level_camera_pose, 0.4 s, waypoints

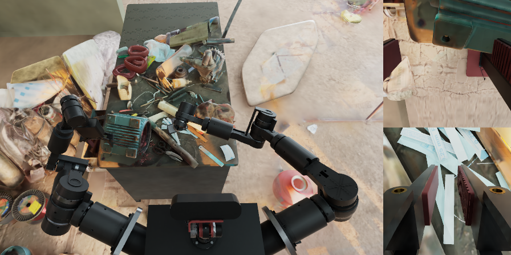R -114 1166 673, -15 89 44, 95 0 32, 21. L -449 1033 510, -1 100 1, 100 1 2, 86. Camera 1213, -1 86 51, 100 2 0
R471792418485589544595500532021 L388758377499600501600501502086

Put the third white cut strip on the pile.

R473799418486589544595500530022
